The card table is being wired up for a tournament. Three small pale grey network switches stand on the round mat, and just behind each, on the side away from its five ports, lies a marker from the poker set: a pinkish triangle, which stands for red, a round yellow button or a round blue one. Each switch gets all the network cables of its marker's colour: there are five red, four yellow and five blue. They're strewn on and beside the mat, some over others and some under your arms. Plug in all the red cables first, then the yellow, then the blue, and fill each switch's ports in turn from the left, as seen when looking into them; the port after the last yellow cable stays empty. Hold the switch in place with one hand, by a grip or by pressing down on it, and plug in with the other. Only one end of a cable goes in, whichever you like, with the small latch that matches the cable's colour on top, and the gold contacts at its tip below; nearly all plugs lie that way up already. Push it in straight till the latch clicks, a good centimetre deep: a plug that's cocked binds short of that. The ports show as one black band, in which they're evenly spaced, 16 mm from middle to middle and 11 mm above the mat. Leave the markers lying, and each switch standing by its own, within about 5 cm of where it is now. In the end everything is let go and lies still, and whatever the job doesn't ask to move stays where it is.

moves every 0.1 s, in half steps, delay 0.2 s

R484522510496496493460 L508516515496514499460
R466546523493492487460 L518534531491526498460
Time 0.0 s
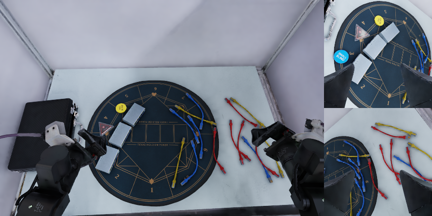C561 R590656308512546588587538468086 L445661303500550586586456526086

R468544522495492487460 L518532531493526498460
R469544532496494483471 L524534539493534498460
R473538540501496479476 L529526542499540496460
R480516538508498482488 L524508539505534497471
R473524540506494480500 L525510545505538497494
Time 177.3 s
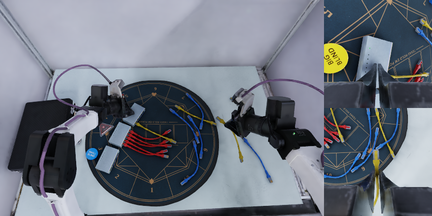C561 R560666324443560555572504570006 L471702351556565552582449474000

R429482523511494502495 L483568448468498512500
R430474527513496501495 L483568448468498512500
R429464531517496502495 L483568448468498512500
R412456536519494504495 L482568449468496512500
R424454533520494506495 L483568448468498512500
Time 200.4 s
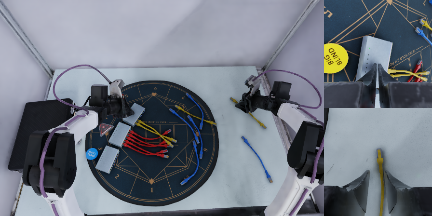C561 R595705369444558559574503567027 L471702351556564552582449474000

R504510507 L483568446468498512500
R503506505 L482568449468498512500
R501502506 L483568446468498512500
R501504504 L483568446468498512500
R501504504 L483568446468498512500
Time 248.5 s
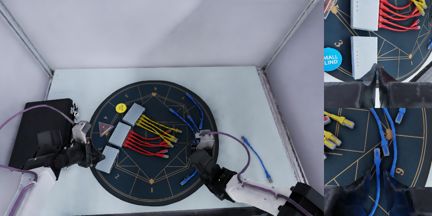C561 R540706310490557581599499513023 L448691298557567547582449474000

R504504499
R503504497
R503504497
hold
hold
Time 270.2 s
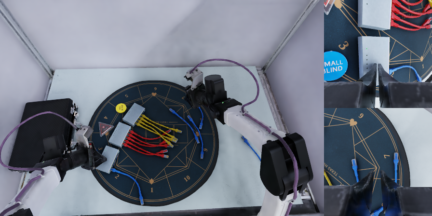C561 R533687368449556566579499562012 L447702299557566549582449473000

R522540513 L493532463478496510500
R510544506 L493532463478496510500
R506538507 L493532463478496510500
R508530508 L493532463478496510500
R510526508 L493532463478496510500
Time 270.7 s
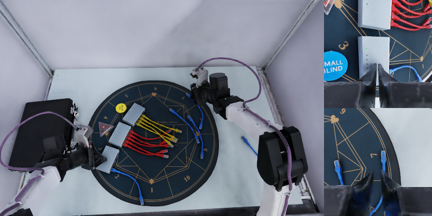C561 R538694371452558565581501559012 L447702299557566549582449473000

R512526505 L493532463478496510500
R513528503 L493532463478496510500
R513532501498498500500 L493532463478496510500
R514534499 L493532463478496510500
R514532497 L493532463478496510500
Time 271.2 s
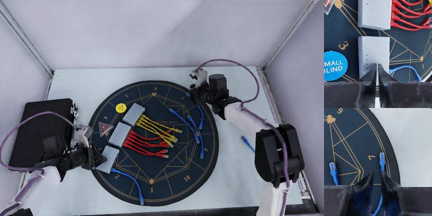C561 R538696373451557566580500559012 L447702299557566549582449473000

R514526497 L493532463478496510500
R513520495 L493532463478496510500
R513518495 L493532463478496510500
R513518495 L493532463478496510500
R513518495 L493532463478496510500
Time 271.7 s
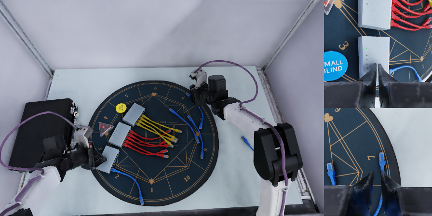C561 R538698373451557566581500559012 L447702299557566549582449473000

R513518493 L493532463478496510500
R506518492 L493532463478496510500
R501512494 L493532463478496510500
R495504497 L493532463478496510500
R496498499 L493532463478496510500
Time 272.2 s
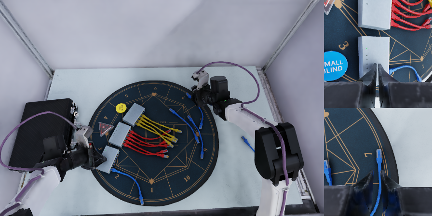C561 R540700373451558565580501559012 L447702299557566549582449473000

R498496500 L493532463478496510500
L493532463478496510500
L493532463478496510500
L493532463478496510500
R501506506500500500516 L493532463478496510500
R503512512500500500516 L493532463478496510500
R504516516502500500512 L493532463478496510500
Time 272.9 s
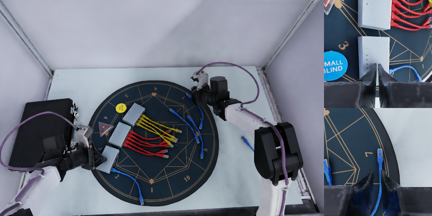C561 R540701373451558565580501560014 L447702299557566549582449473000

R503518514 L493532463478496510500
R504512516 L493532463478496510500
R504502516 L493532463478498510500
R503504514 L493532463478496510500
R505508511 L493532463478496510500
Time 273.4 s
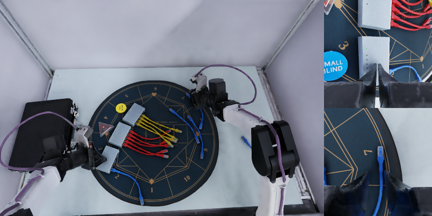C561 R540705373451559564580501561027 L447702299557566549582449473000

R504510509 L494532465478496510500
R506510507 L493532463478496510500
R507506504 L493532463478496510500
R507504502 L491532463478496510500
R507504502 L493532463478496510500
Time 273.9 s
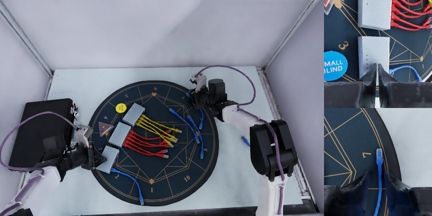C561 R539706374450557565580500561027 L447702299557566549582449473000

R507504502 L493532463478496510500
R507504502 L493532463478496510500
R504504501 L493532463478496510500
L493532463478496510500
L493532463478496510500
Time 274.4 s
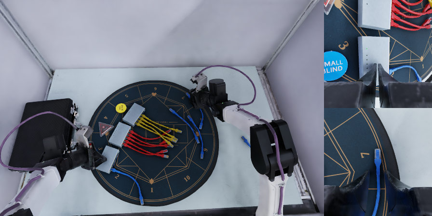C561 R540706374451557566580500560027 L447702299557566549582449473000

L493532463478496510500
L493532463478496510500
L493532463478496510500
L493532463478496510500
R500502498498500500472 L493532463478496510500
R500502498498500500472 L493532463478496510500
R500502498498500500482 L493532463478496510500
R500502498498500500495 L493532463478496510500
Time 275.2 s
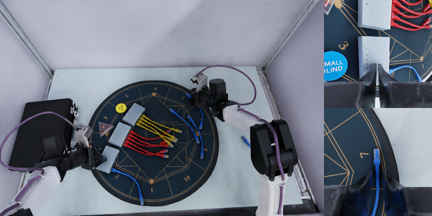C561 R540706375451557566580500560005 L447702299557566549582449473000

R500502498498500500495 L493532463478496510500
R500502498498500500495 L493532463478496510500
L493532463478496510500
L493532463478496510500
L493532463478496510500
L493532463478496510500
R500488498 L493532463478496510500
R500472498 L493532463478496510500
R500424498 L493532463478496510500
R500378498 L493532463478496510500
R500332500 L493532463478496510500
R499336504506500501495 L493532463478496510500
R498352509513500503495 L493532463478496510500
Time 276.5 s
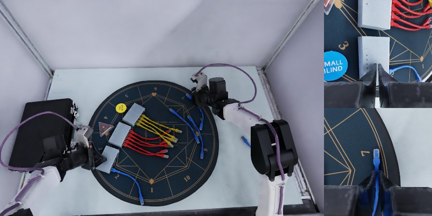C561 R540705373451561562580503560006 L447702299557566549582449473000

R499342506515500503495 L493532463478496510500
R498332499511500502495 L493532463478496510500
R498348500511500502495 L493532463478496510500
R496316499515500503495 L493532463478496510500
R498350492515502503495 L493532463478496510500
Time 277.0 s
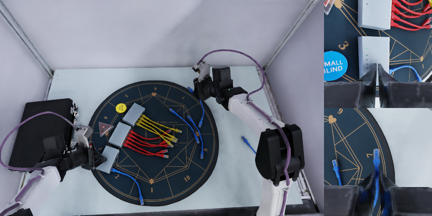C561 R540686375451562561580503560005 L447702299557566549582449473000

R482366469513496503495 L493532463478496510500
R470382445513492503495 L493532463478496510500
R460386427513488503495 L493532463478496510500
R444402415513484503495 L493532463478496510500
R439420408513482503495 L493532463478496510500
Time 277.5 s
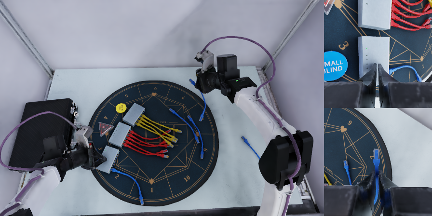C561 R538673371450562561579503562005 L447702299557566549582449473000

R441440407511482503495 L493532463478496510500
R457450432511488503495 L493532463478496510500
R456448439514488505495 L493532463478496510500
R454442439518488506495 L493532463478496510500
R448440428518486506495 L493532463478496510500
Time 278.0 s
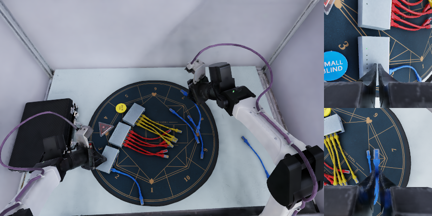C561 R529671355445564554572504569005 L447702299557566549582449473000

R453434441520488507495 L493532463478496510500
R450428446523488509495 L493532463478496510500
R454434445521490509495 L493532463478496510500
R451444434518488508495 L493532463478496510500
R456444447518492508495 L493532463478496510500
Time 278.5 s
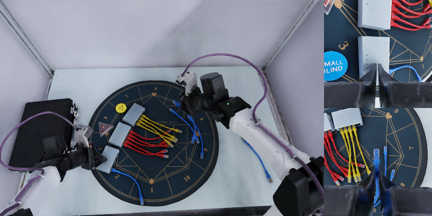C561 R521670342440564548565504576005 L447702299557566549582449473000

R456444447518492508495 L493532463478496510500
R457444449519494510495 L493532463478496510500
R454448437516492508495 L493532463478496510500
R461448448516494508495 L493532463478496510500
R459444448517494510495 L493532463478496510500
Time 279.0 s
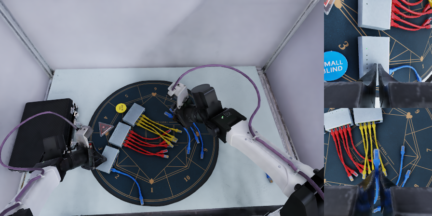C561 R513671330436564542558504582005 L447702299557566549582449473000

R461448448517496510495 L493532463478496510500
R454452437517494510495 L493532463478496510500
R458452446517494510495 L493532463478496510500
R459450448517494510495 L493532463478496510500
R459450450515496511495 L493532463478496510500
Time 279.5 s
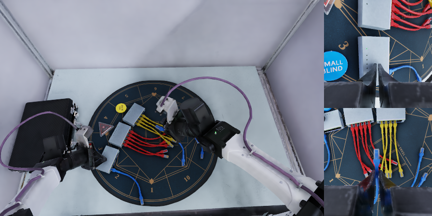C561 R503671315431564535548504587005 L447702299557566549582449473000

R454452439515494511495 L493532463478496510500
R461452448515496511495 L493532463478496510500
R460452446515496513495 L493532463478496510500
R461452448513496513495 L493532463478496510500
R452454438513494513495 L493532463478496510500
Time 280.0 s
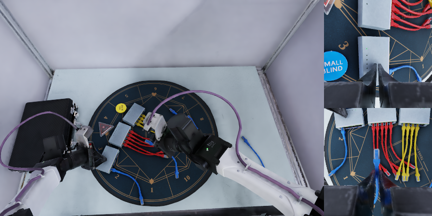C561 R496671304429564530542503591005 L447702299557566549582449473000

R459454448513496513495 L493532463478496510500
R457460451513496513495 L493532463478496510500
R458468453512496514495 L493532463478496510500
R448472445512492516495 L493532463478496510500
R457472457512494516495 L493532463478496510500
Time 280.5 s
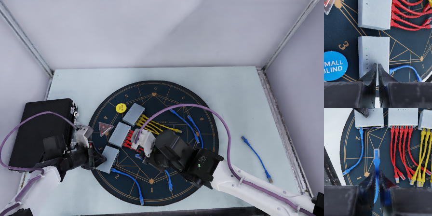C561 R488672291427564525534502594005 L447702299557566549582449473000

R459498477510500514495 L493532463478496510500
R463524499509506512495 L493532463478496510500
R456548506509508510495 L493532463478496510500
R463542509509508510495 L493532463478496510500
R461544509509506510495 L493532463478496510500
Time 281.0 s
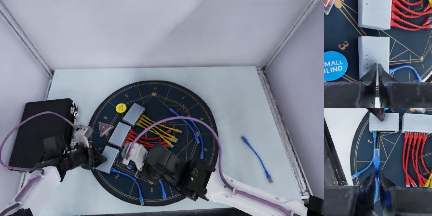C561 R481677284425562521529502596005 L447702299557566549582449473000

R459536516510506514495 L493532463478496510500
R454538521510506516495 L493532463478496510500
R459534518510506514495 L493532463478496510500
R463530515509506512495 L493532463478496510500
R461512516510506514495 L493532463478496510500
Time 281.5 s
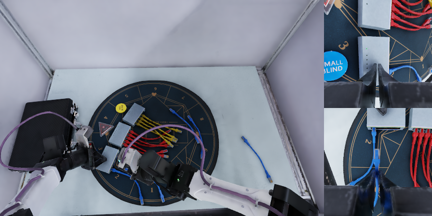C561 R477692284426564521529502596005 L447702299557566549582449473000

R457504517512504516495 L493532463478496510500
R461502518510504514495 L493532463478496510500
R463494515510504514495 L493532463478496510500
R464486515510504514495 L493532463478496510500
R465478517512506516495 L493532463478496510500
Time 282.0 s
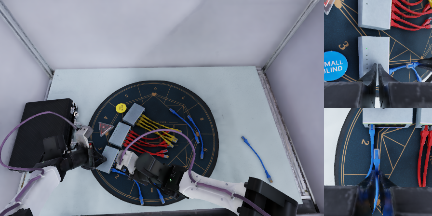C561 R474700285426564521529502596005 L447702299557566549582449473000

R465474517512506516495 L493532463478496510500
R463474515510506516495 L493532463478496510500
R464476515510504514495 L493532463478496510500
R466472514510504514495 L493532463478496510500
R466466514510504514495 L493532463478496510500
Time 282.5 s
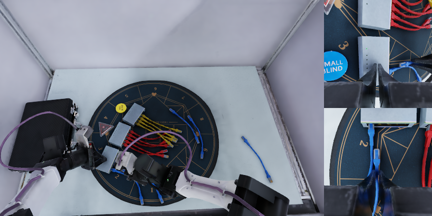C561 R473705286426564521529502596006 L447702299557566549582449473000

R467458516510506516495 L493532463478496510500
R469456516510506514495 L493532463478496510500
R471456515510506514495 L493532463478496510500
R470456513510504514494 L493532463478496510500
R472460513510504514495 L493532463478496510500
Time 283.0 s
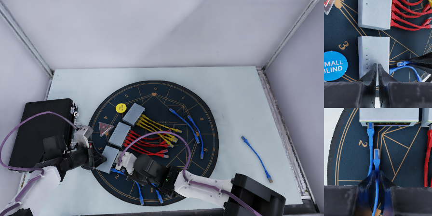C561 R472706286426563521529502596006 L447702299557566549582449473000

R480470509507504511495 L493532463478496510500
R489480507506502507495 L493532463478496510500
R497486503 L493532463478496510500
R500492502 L493532463478496510500
R502494500 L493532463478496510500
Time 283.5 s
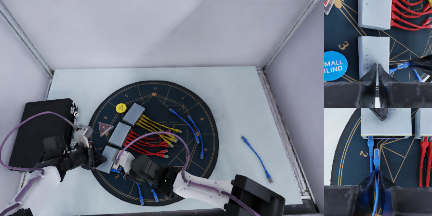C561 R468701288423558525531500595006 L447702299557566549582449473000

R502494500 L493532463478496510500
R502494500 L493532463478496510500
R502494500 L493532463478496510500
R502494500 L493532463478496510500
R502494500 L493532463478496510500
R502496500 L493532463478496510500
R502496500 L493532463478496510500
R502496500 L493532463478496510500
R502496500 L493532463478496510500
L493532463478496510500
L493532463478496510500
R504504499 L493532463478496510500
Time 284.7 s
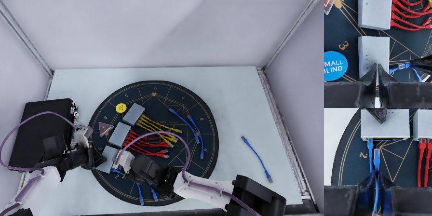C561 R468700288422557526531500595006 L447702299557566549582449473000

R504506499 L493532463478496510500
R504506499 L493532463478496510500
R494512501 L493532463478496510500
R487518505 L493532463478496510500
R483520506 L493532463478496510500
R479522507 L493532463478496510500
R477530508 L493532463478496510500
R479540507497500495495 L493532463478496510500
R479546505496500493495 L493532463478496510500
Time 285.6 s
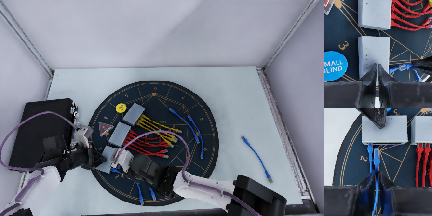C561 R466698289421555526531500595006 L447702299557566549582449473000

R484542502496500493495 L493532463478496510500
R490538500497500495494 L493532463478496510500
R495538497496500493495 L493532463478496510500
R497538497496500493495 L493532463478496510500
R497536497496500493495 L493532463478496510500
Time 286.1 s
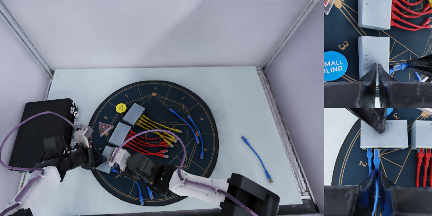C561 R464699290421555526531500595006 L447702299557566549582449473000

R497538497496500493495 L493532463478496510500
R497534497497500495495 L493532463478496510500
R496524499 L493532463478496510500
R490510502 L493532463478496510500
R489496505 L493532463478496510500
R491494504 L493532463478496510500
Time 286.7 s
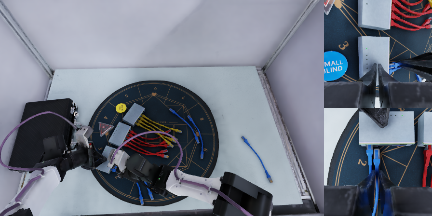C561 R464705289423558525531500595006 L447702299557566549582449473000

R497496503 L493532463478496510500
L493532463478496510500
L493532463478496510500
L493532463478496510500
L493532463478496510500
L493532463478496510500
L493532463478496510500
L493532463478496510500
R500500500 L493532463478496510500
R499500502 L493532463478496510500
R497500503 L493532463478496510500
R495500503 L493532463478496510500
R487492505500500502494 L493532463478496510500
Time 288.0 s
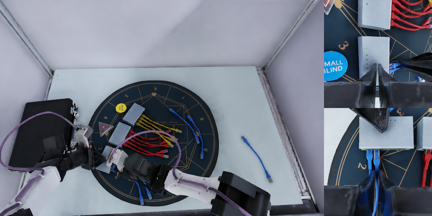C561 R462704290422558525531500595006 L447702299557566549582449473000

R478484510502500508495 L493532463478496510500
R470474511505498511495 L493532463478496510500
R464466513506498515495 L493532463478496510500
R468466512506500515495 L493532463478496510500
R474466510505500513495 L493532463478496510500
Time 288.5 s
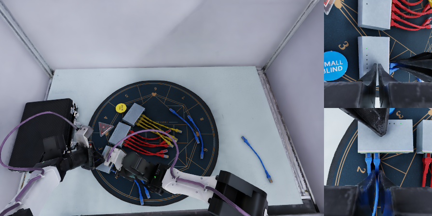C561 R460705291422558526531500595006 L447702299557566549582449473000

R481474507505500511494 L493532463478496510500
R485480506504500507494 L493532463478496510500
R489484505501500506494 L493532463478496510500
R492490502 L493532463478496510500
R496494501500500502494 L493532463478496510500
